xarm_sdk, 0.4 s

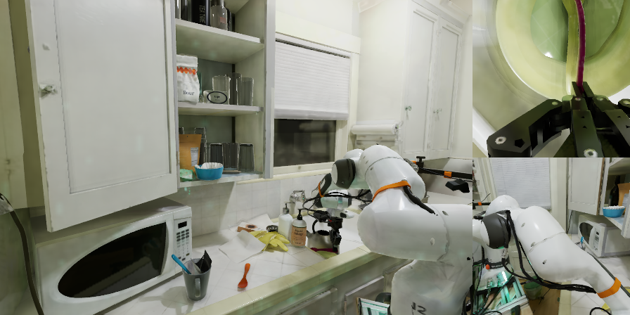R 157 -691 -51, -3 17 -99, 28 -95 -17, 5. Camera 179 560 541, 39 -91 -10, -92 -39 0
arm.set_servo_cartesian([157.1, -690.6, -51.0, -170.5, -1.2, 16.3])
arm.set_gripper_position(46)

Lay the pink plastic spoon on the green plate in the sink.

arm.set_servo_cartesian([154.2, -698.6, -53.1, -171.6, -0.9, 14.8])
arm.set_gripper_position(0)
